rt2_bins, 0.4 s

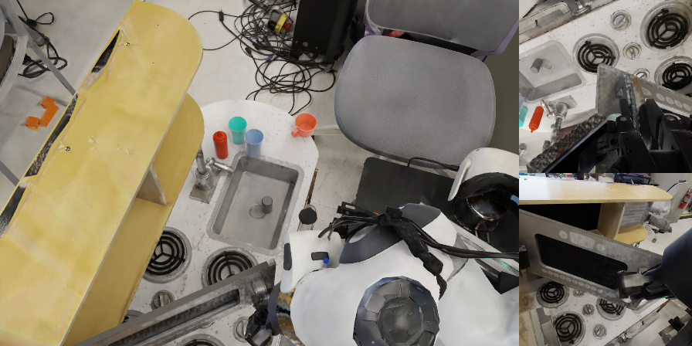R 440 152 407, 35 -13 -93, 35 94 0, 22. Camera 397 305 1090, 16 -46 -88, -94 -34 0

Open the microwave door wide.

0 128 128 128 128 128 128 128
